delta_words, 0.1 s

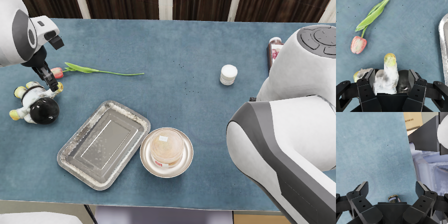R 190 590 246, 0 100 -1, -28 -1 -96, 85. L -360 704 505, 0 100 0, 67 0 -74, 60. Camera 811, 0 87 49, 100 0 0

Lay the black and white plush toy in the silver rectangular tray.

R open 1 L left 1 away 4 tipaway 0 close 1
